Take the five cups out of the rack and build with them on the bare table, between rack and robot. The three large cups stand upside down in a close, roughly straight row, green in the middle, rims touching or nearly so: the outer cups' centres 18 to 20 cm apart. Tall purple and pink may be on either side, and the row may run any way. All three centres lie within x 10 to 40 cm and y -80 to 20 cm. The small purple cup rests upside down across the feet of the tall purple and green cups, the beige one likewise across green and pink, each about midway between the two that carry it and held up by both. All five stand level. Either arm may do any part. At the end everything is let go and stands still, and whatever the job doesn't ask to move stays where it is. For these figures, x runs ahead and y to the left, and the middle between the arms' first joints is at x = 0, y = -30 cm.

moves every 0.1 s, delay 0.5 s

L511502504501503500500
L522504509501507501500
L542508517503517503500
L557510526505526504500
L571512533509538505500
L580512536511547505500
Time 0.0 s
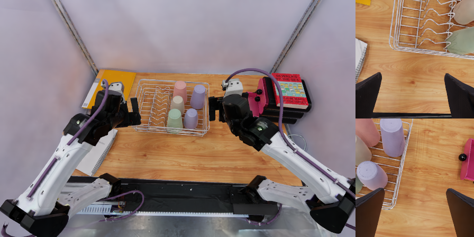C559 R548648352496545589599491509086 L447652347510567573599483502086

L580513536511546504500
L579512534511542502500
L565506527510530500500
L554497523510520497500
L537483519510511495500
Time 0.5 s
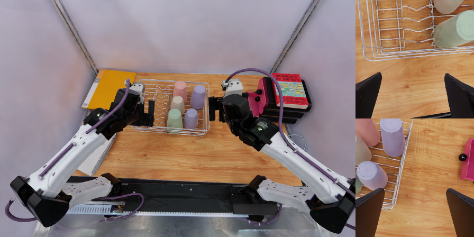C559 R548648352496545589599491509086 L464659353524570567597489477086

L525476517510506494500
L516475513509503494500
L512478511507503495500
L511481509506503495500
L511481509506503495500
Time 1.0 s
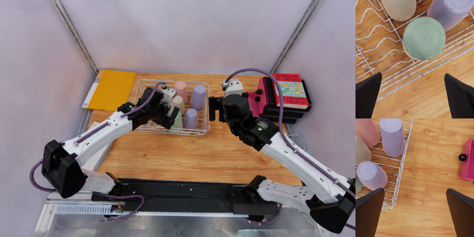C559 R548648352496545589599491509086 L487672361543573553581495441086

L510484508505502496500
L507489505504501497500
L503496502
hold
L500502499
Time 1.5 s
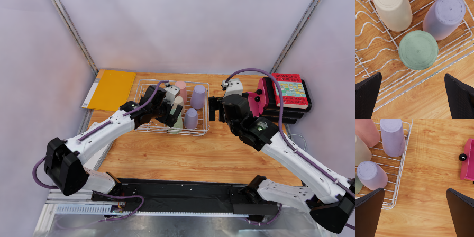C559 R548648352496545589599491509086 L490669363546570555579496439086

L499503498
L499503498
L499503498
L498503498
L498503499
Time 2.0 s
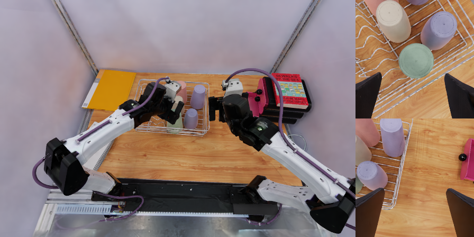C559 R548648352496545589599491509086 L492665365549566557578496438086

L498503499
L498503499
L498503499
L501510501
L504516503
L508525507
L512531510
L513533513
L513531514
L510524513502499498500
L508518511503499498500
L506509508503499498500
L504503507502499498500
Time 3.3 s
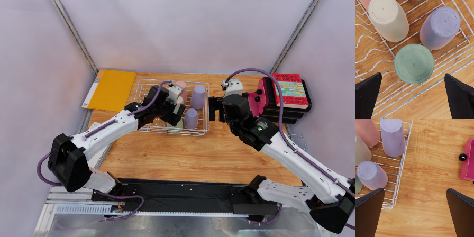C559 R548648352496545589599491509086 L494673366548568555578496437086

L503500505
L502500504
L501501503
L501501503
L501501502
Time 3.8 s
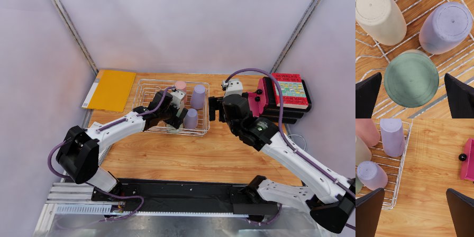C559 R548648352496545589599491509086 L497682368548568555578496437086

hold
hold
hold
hold
L499500501500500500460
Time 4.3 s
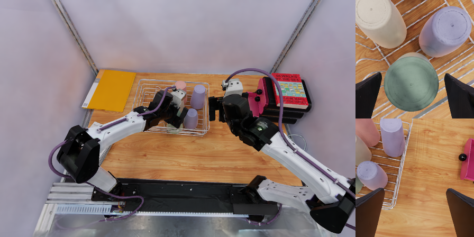C559 R548648352496545589599491509086 L497682369549567556577496437086

L498500501500500500460
L499500501500500500471
L499500500500500500478
L497490502500500501478
L494479505500500501478
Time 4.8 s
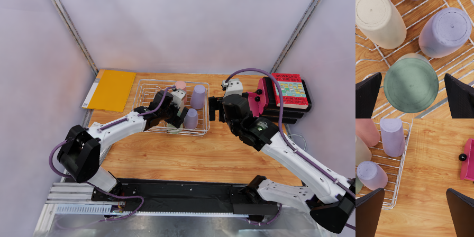C559 R548648352496545589599491509086 L498682369549567556578496437080

L494456503499500501490
L494435502499501502490
L494419500499502501490
L492415496498504502490
L490429488497505502490
L491445482497506503490
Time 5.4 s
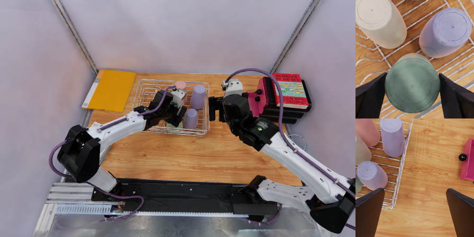C559 R548648352496545589599491509086 L497680369549567556578496437068

L494471469495507504490
L498485458495508505490
L507492439497511504490
L513489422500514501490
L513491415502514499490
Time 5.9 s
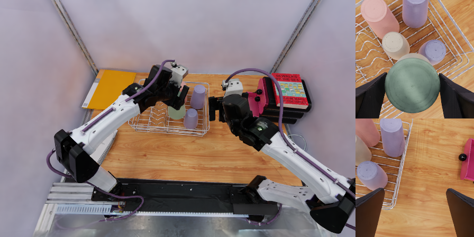C559 R548648352496545589599491509086 L500649372552562558577496436068

L510496419502513497490
L507512438502510497490
L508528454503509497490
L507546473503508496490
L508553484504508495490
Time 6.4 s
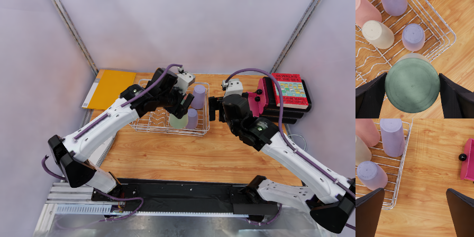C559 R548648352496545589599491509086 L505647354556568548568496426068

L507554495505507493490
L509550500506507492490
L509535503506505491490
L509522503505504492490
L511503505505503492490
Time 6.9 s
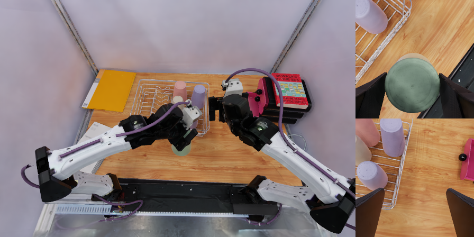C559 R548648352496545589599491509086 L508661329562570535554495416068

L511494505505503493490
L509492504504503494490
L506494502503503496490
L503496501502503498490
L502496501502503499490
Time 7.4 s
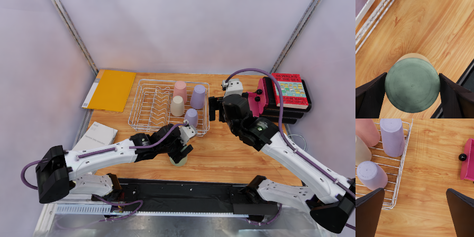C559 R548648352496545589599491509086 L506685327562571533551496414068

L502497500
L501497501
L500498501
hold
hold
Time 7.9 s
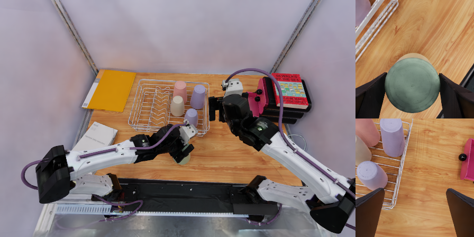C559 R548648352496545589599491509086 L509684328565567534550496414068

hold
hold
hold
L500504500
L501509500
